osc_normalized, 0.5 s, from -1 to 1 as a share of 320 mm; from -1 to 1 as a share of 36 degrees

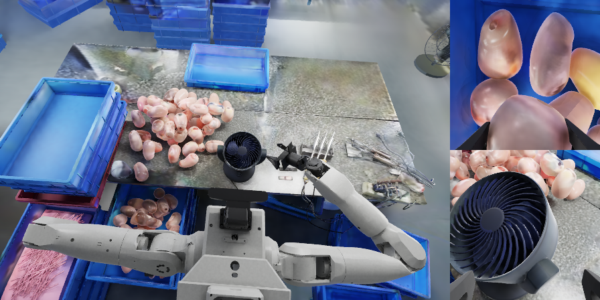R 487 -174 312, 57 70 -43, 78 -62 1, 83. L 27 382 -131, -15 0 -99, -4 100 1, 54. Camera -94 35 1304, 50 2 -87, 7 -100 2

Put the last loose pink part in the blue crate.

[0.000, 0.000, 0.000, 0.000, 0.000, 0.000, -0.87, -0.016, -0.004, -0.150, 0.000, -0.006, 0.004, 0.69]
